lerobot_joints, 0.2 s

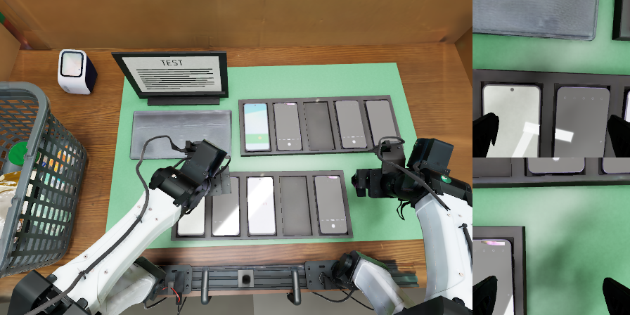R joints -26 69 45 -50 -8 -24, 233 -335 100, 33 -2 -94, -2 -100 1, 89. L joints -34 78 49 -43 -8 -36, 249 107 97, 34 -6 -94, 1 -100 7, 94. Camera 66 32 791, 33 -1 -94, -3 -100 0
{"right_j1.pos": -25.5, "right_j2.pos": 69.0, "right_j3.pos": 44.5, "right_j4.pos": -49.8, "right_j5.pos": -7.8, "right_j6.pos": -24.0, "right_grip.pos": 93, "left_j1.pos": -33.6, "left_j2.pos": 77.5, "left_j3.pos": 48.8, "left_j4.pos": -43.0, "left_j5.pos": -8.0, "left_j6.pos": -35.8, "left_grip.pos": 99}

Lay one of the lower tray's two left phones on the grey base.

{"right_j1.pos": -29.8, "right_j2.pos": 61.7, "right_j3.pos": 39.1, "right_j4.pos": -52.5, "right_j5.pos": -9.6, "right_j6.pos": -29.3, "right_grip.pos": 93, "left_j1.pos": -34.1, "left_j2.pos": 70.2, "left_j3.pos": 41.9, "left_j4.pos": -44.9, "left_j5.pos": -10.3, "left_j6.pos": -35.1, "left_grip.pos": 100}
